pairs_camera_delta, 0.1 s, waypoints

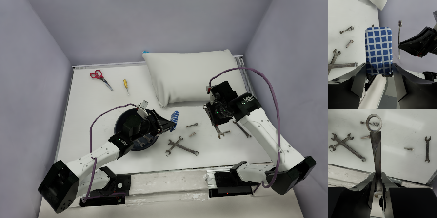R 225 56 825, -12 14 98, 94 -29 16, 14. L 25 74 848, 80 -36 47, 32 -41 -85, 52. Camera 969, -1 -47 -88

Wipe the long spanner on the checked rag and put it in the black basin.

R: position x=-36 y=-10 z=-31 rotation rx=-0.1 ry=-1.7 rz=-4.2 grip=-14 | L: position x=+49 y=+11 z=-18 rotation rx=+0.9 ry=+2.7 rz=+3.2 grip=-41
